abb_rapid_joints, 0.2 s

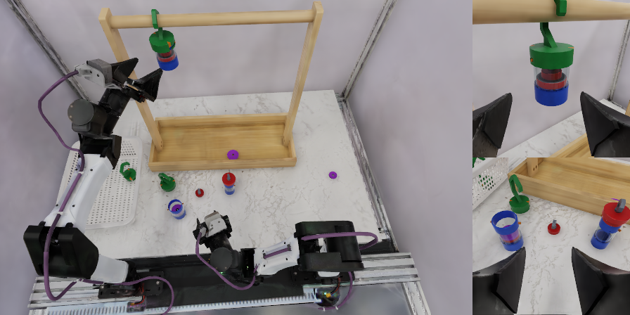R joints 87 97 35 53 66 6, 164 50 137, 92 38 -9, 38 -92 2, 53. L joints -7 88 78 37 25 -12, 465 174 475, 76 -51 40, -56 -83 0, 79. Camera -105 -36 965, 50 -2 -87, -6 -100 -1
T_ROB_R: MoveAbsJ [87.0,97.3,35.1,52.6,65.5,6.3], vmax, fine, tool0;
T_ROB_R: g_MoveTo 53.3;
T_ROB_L: MoveAbsJ [-6.8,88.1,78.1,36.9,25.3,-11.7], vmax, fine, tool0;
T_ROB_L: g_MoveTo 78.6;

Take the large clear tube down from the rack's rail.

T_ROB_R: g_MoveTo 54.2;
T_ROB_L: MoveAbsJ [-6.6,89.3,77.9,39.0,25.5,-12.4], vmax, fine, tool0;
T_ROB_L: g_MoveTo 79.7;
